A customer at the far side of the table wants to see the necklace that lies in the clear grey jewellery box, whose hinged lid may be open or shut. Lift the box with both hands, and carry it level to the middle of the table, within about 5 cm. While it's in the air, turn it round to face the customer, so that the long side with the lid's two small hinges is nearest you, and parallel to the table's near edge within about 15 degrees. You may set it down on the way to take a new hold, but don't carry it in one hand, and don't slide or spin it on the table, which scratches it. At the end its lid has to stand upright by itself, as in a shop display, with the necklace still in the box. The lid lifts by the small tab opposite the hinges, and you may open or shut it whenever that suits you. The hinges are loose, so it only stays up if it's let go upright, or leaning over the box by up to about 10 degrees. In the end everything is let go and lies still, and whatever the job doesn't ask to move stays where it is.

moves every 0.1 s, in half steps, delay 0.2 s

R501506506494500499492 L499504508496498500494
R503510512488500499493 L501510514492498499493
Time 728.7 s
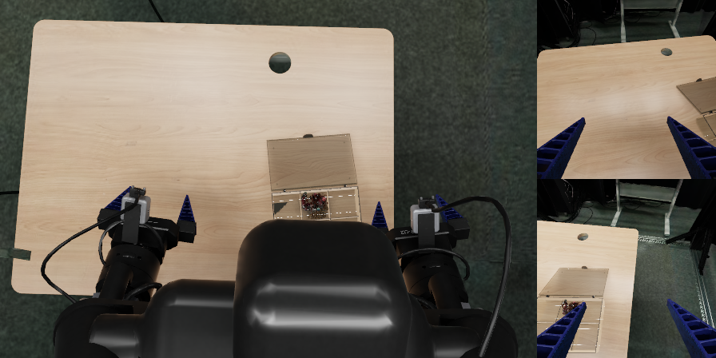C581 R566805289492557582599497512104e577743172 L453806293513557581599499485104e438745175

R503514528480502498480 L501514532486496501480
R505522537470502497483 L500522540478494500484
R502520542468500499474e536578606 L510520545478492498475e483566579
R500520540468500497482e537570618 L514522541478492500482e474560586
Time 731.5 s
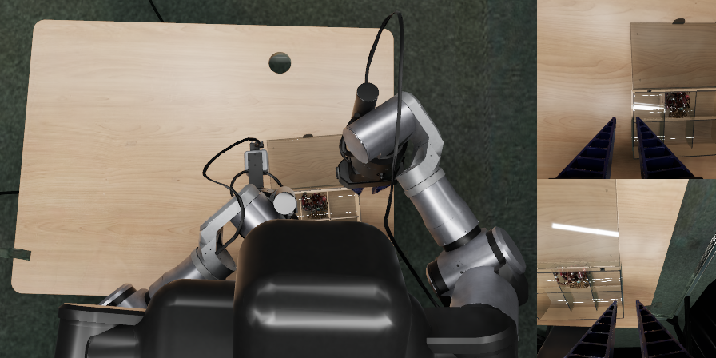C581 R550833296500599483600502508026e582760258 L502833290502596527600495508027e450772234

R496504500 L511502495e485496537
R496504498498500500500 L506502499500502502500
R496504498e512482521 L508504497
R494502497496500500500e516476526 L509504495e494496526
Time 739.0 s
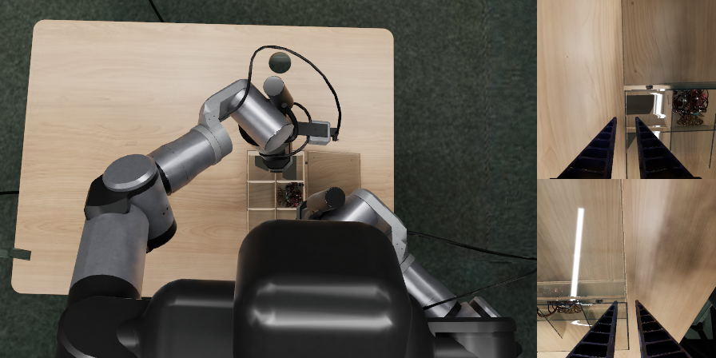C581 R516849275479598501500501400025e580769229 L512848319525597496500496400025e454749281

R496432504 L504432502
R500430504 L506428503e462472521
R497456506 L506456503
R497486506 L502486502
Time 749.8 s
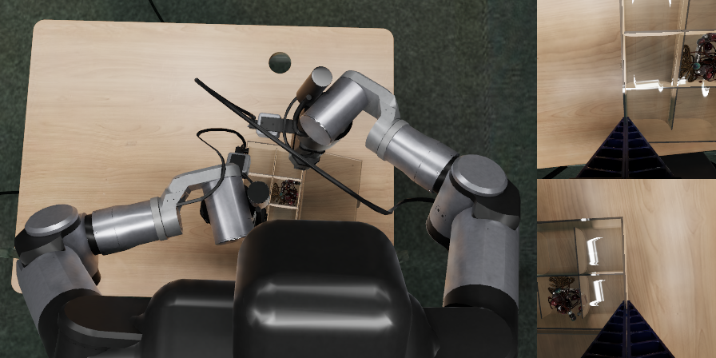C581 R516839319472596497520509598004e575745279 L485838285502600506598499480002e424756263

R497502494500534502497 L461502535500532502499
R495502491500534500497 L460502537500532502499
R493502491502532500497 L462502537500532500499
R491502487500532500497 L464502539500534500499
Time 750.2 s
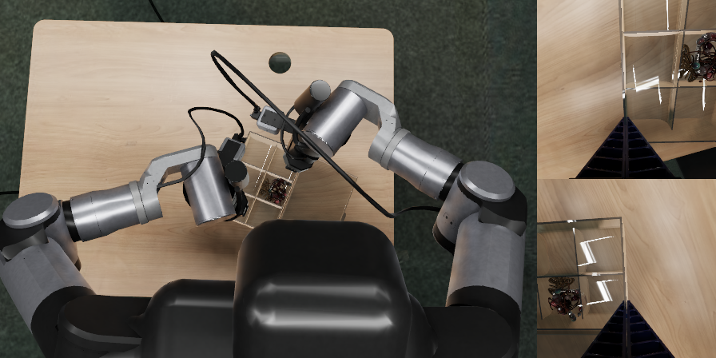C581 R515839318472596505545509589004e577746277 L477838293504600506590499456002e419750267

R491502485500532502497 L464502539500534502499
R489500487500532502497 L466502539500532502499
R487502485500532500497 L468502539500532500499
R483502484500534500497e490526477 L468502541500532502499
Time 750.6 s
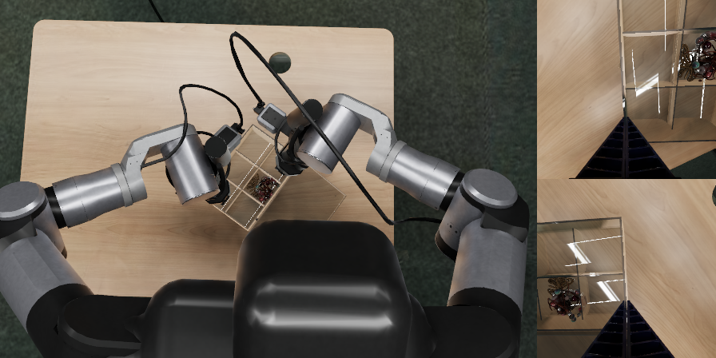C581 R513839316474596512565509575003e578749274 L470838301505600505575499434002e416744271

R484502482500532502497e488528475 L470502539500532502499
R482502482500532502497 L472502542500532500499
R478500482500534500497 L472502542500532502499
R476500482498532500497 L474502542500530502499e509496511
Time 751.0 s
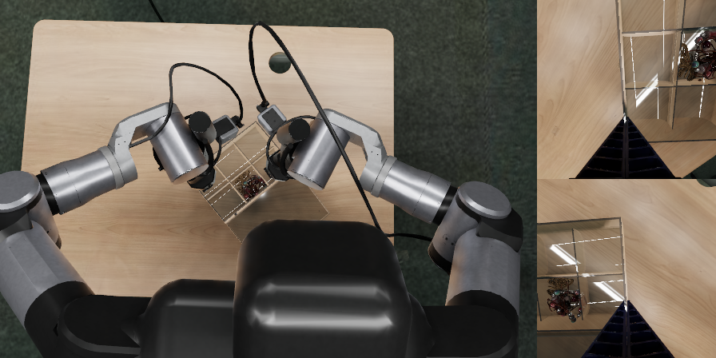C581 R510839314478596519582508556003e576753270 L465838310507600503556499417002e416741274

R476502480498532502497 L476504542500532502499e511498509
R474502480500532502497 L478504540500530500499
R472500481500532502497 L480502540500530500499
R468502481500534500497 L480502540502532502499
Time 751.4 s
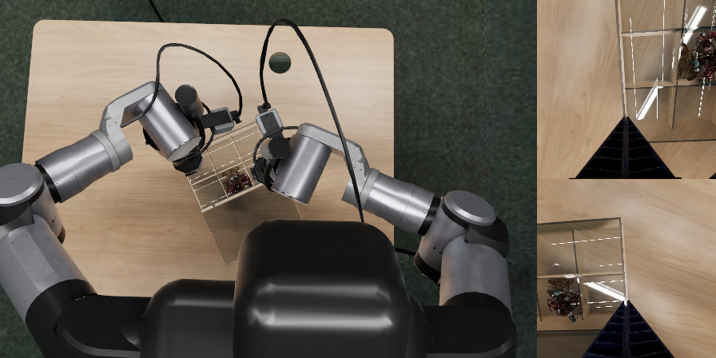C581 R506839311483596524594508534003e571757267 L461838318507600501533499406002e417739277

R468502481500534500497 L482504541502532502499
R466510481498532502497 L485510537500532502499
R465514483498532502497e458502498 L486514539500532502499
R475528486500522500497e468498503 L489528527502520500499
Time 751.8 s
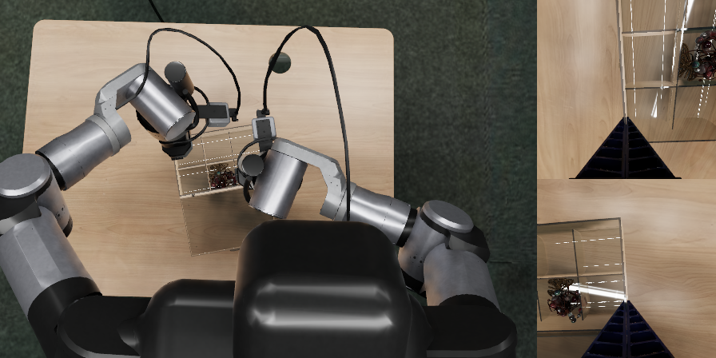C581 R499840308490596527599508509003e564760264 L458839326507600500508499400002e421739280

R485540493500508498497 L493540515502508500499
R493536491 L495538506
R497528494 L496528504
R496520496 L496520502
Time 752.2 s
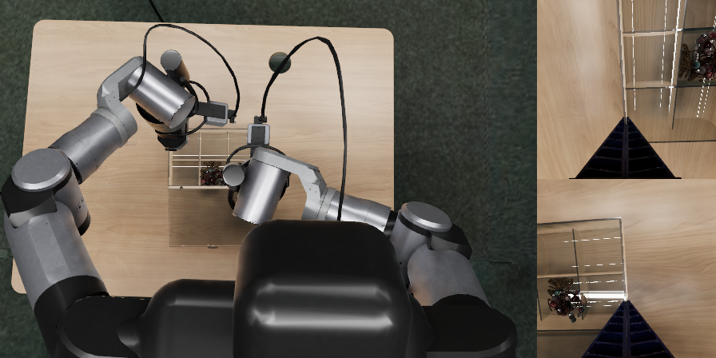C581 R496846306493596528600508497003e558760264 L457845330507600499498499400002e427740281

R497518494e501492510 L496518500
R497510494500500502523e505490516 L496512500
R501502494500498500523 L498506498504500500499
R501502494500498500516 L498504498e490492501
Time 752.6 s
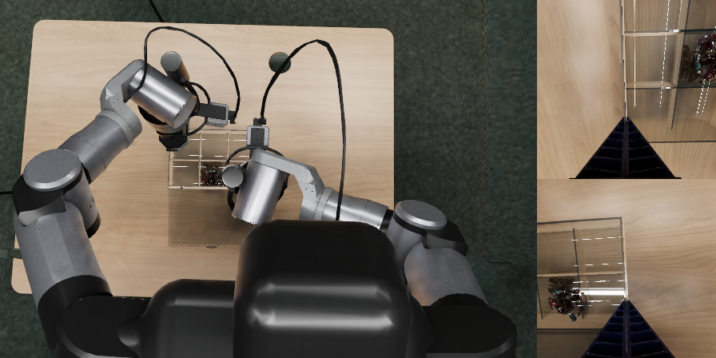C581 R495849306492596528600509497010e557759265 L457848330507600500498500400002e429742281

R499502494 Le496492504
R501482494
R499464494
R496462498
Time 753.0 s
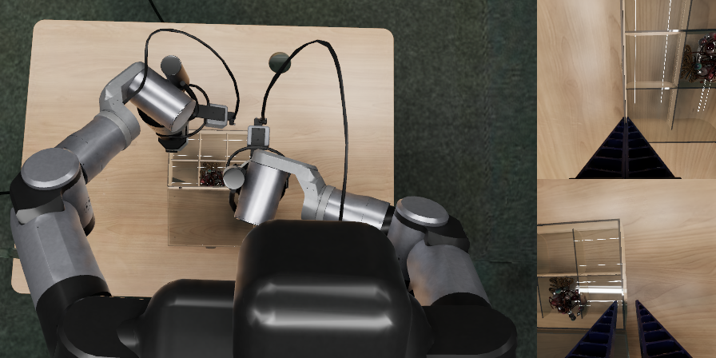C581 R496847306493596528600509497025e558758266 L457848330507600501498501400002e428741281

R498468500
R500474498e508484521
R498478500e506482523
R500484500
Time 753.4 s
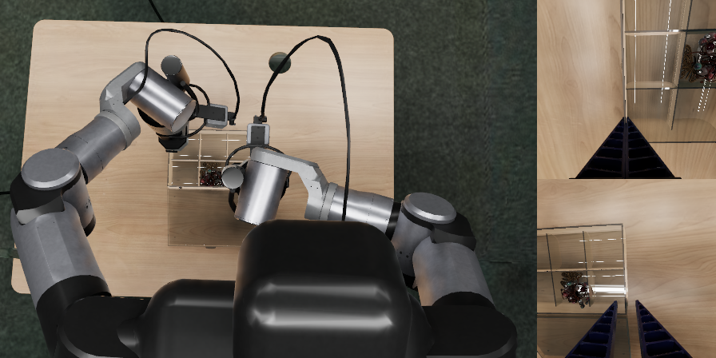C581 R496840306492596527600509497025e560757268 L457848330507600501498501400002e428741282

R500488496 Le499488508
R500490496 Le499488510
R498490498
R500490498e503486516
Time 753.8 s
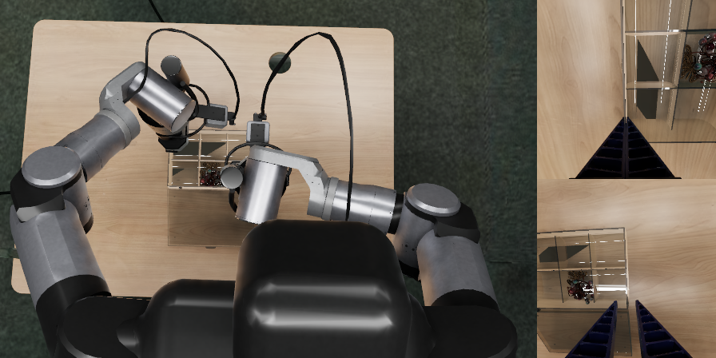C581 R496837306492596528600509498025e561755271 L457848330507600501498501400002e428740282

R500488498e502484518
R500494500
hold
R502502496
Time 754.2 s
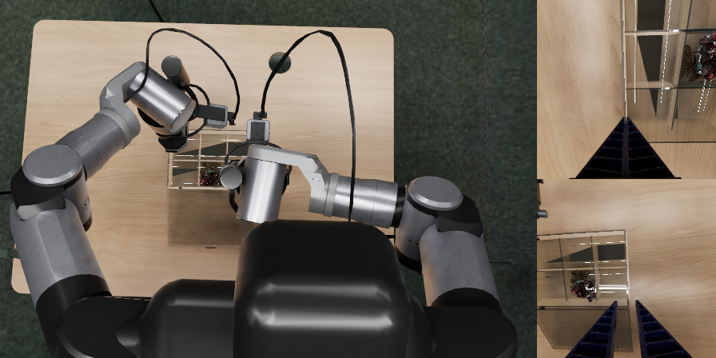C581 R495835306492596528600509497025e562753273 L457848330507600501498501400002e428740282

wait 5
R500502496504494500500
R501502494508488503500
R501504490511478507500
R503506486515472509500
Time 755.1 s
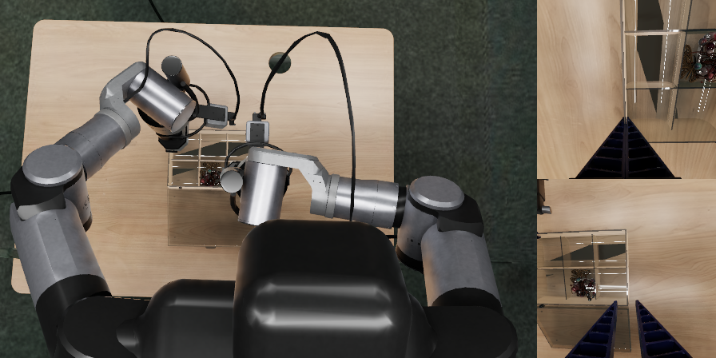C581 R496835305490595530600510502025e565753272 L457848330507600501498501400002e428740282

R504508482515470509494
R500506480515468509494
R502504482517468510494
R502506482517468510500
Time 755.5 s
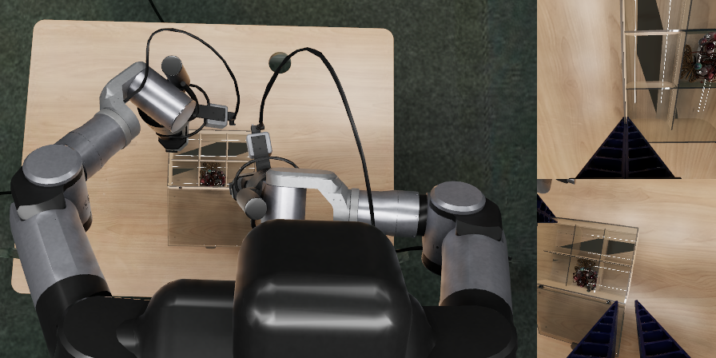C581 R496836303476589538596515525021e574754270 L457848330507600501498501400002e428740282

R502506480515470509495
R504506480515470509500
R504506482517468508500
R504508482515470507500
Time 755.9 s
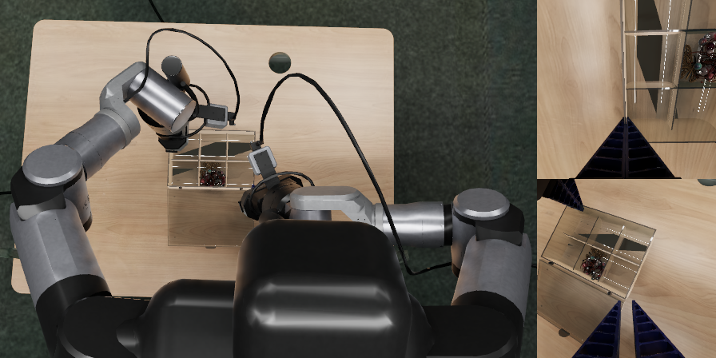C581 R497837300461582542586516548015e584753268 L457848330507600501498501400002e428740282

R502508480515470509495
R506508482517470510495
R506508480515470507500
R508508483515470507500
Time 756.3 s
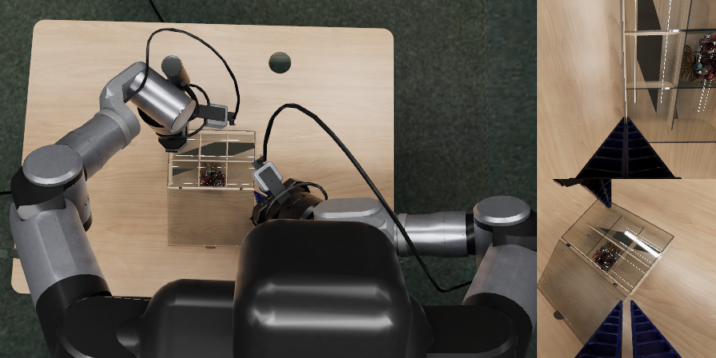C581 R497838297446573541571514569010e591752264 L457848330507600501498501400002e428740282

R505506484517470510500e528502474
R507510485515470507500
R507508487515470507500
R507506489517470508500
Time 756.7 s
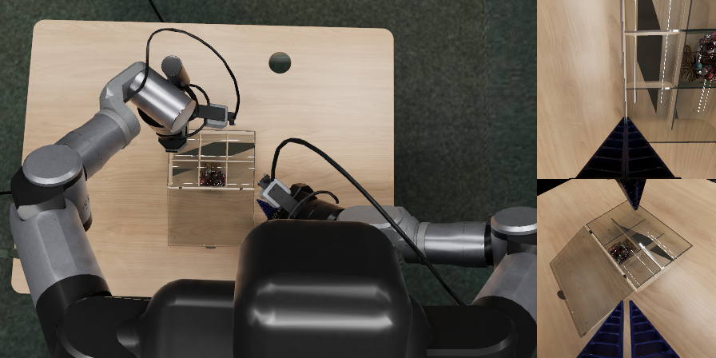C581 R498839293432565535552509585010e597752260 L457848330507600501498501400002e428740282

R509522489513476507490
R507528495509484507490
R506530497508488505500
R502516500506494503500
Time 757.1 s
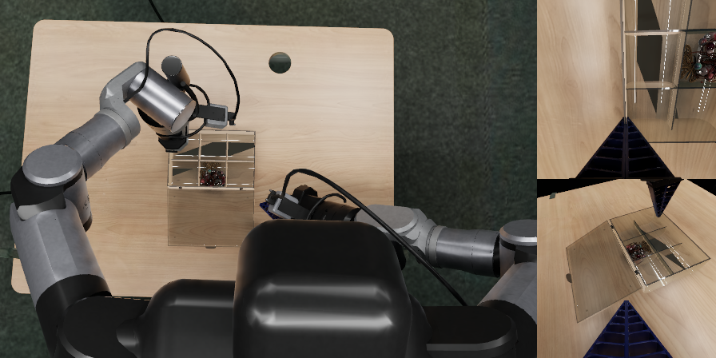C581 R499842290423557528535502594000e598753255 L457848330507600501498501400002e428740282

R502514504
R498512502
R500512502
R500512502
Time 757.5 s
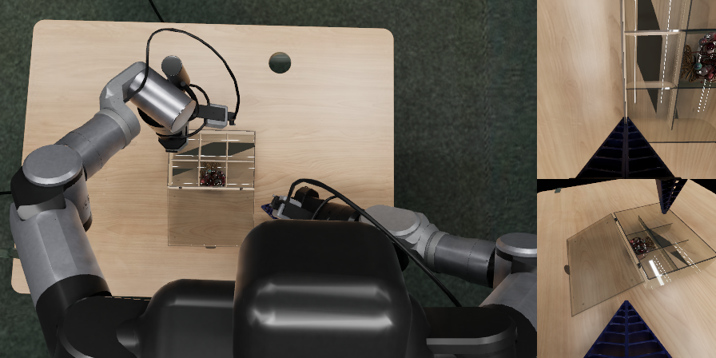C581 R499846290421556527533500595000e597756252 L457848330507600501498501400002e428740282

R498510502
R500510500
R500510502
R500508502
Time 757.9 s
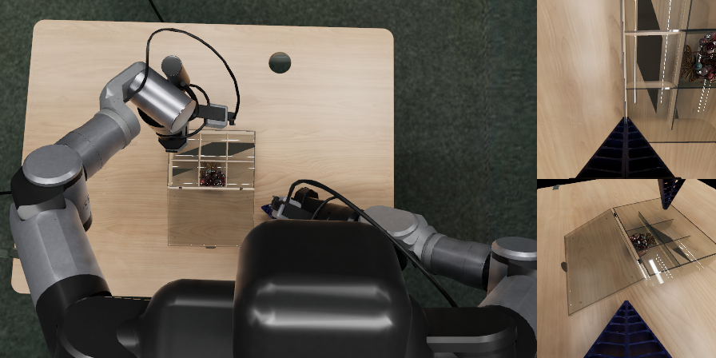C581 R499848290421556527533500595000e595758250 L457848330507600501498501400002e428740282

hold
hold
hold
hold
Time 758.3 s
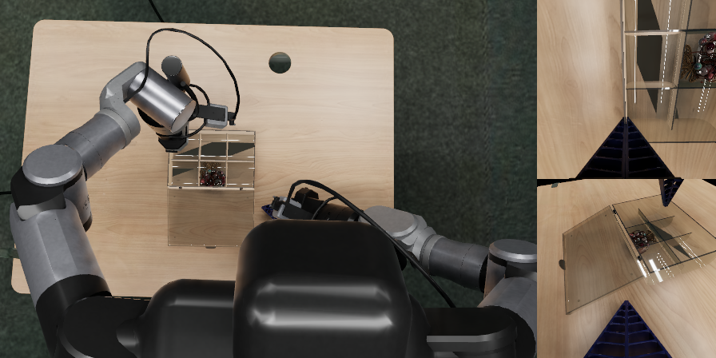C581 R499849291421556527533500595000e594759249 L457848330507600501498501400002e428740282

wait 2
R498510500
R498520500
R488522499
R478518502
R468506499
R468500499
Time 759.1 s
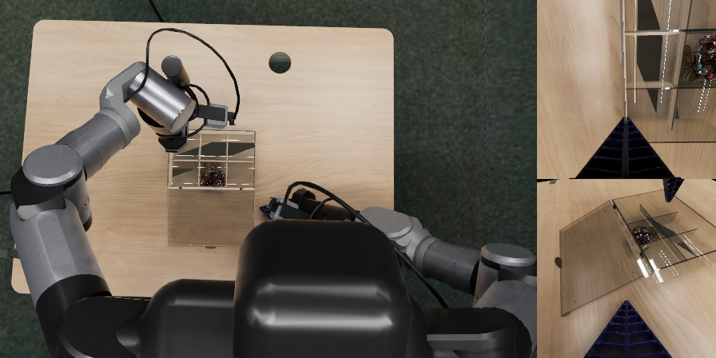C581 R496853290421555527533500595000e591761249 L457848330507600501498501400002e428740282

R481480486
R492460475
R494448477
R493444485
